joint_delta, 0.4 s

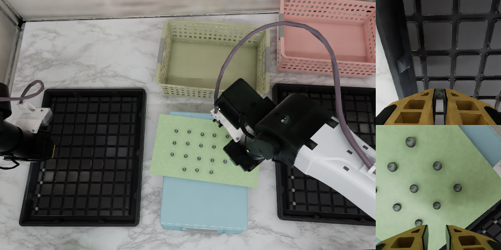R joints 41 101 84 -68 3 2, 271 -88 126, 10 3 -99, 60 -80 4, 18. L joints 18 100 68 -56 -1 20, 295 396 56, 1 0 -100, -6 -100 0, 7. Camera 145 32 694, 32 0 -95, -3 -100 -1

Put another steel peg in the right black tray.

R508532534448479477499 L516516496518498509495
